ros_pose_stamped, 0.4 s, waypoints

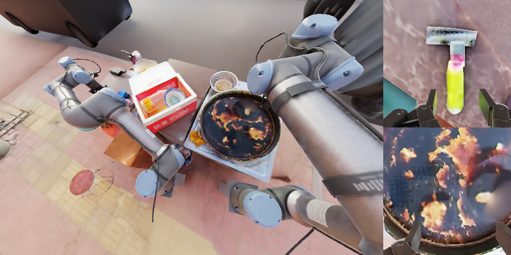R 475 -239 285, 0 0 -100, 100 -2 0, 87. L 569 915 90, 0 0 -100, 42 -91 0, 52. Camera 82 2 767, 38 15 -91, 17 -98 -9
right_pose: {position: {x: 0.4747, y: -0.2395, z: 0.2849}, orientation: {x: 0.714, y: 0.700, z: -0.002, w: 0.000}}
right_gripper: {position: 0.0872}
left_pose: {position: {x: 0.5691, y: 0.9145, z: 0.0896}, orientation: {x: -0.976, y: -0.217, z: 0.000, w: 0.002}}
left_gripper: {position: 0.0523}

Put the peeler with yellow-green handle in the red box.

right_pose: {position: {x: 0.4748, y: -0.2394, z: 0.2847}, orientation: {x: 0.714, y: 0.700, z: -0.002, w: 0.001}}
right_gripper: {position: 0.0870}
left_pose: {position: {x: 0.5740, y: 0.9167, z: 0.0175}, orientation: {x: -0.978, y: -0.209, z: 0.000, w: 0.002}}
left_gripper: {position: 0.0522}
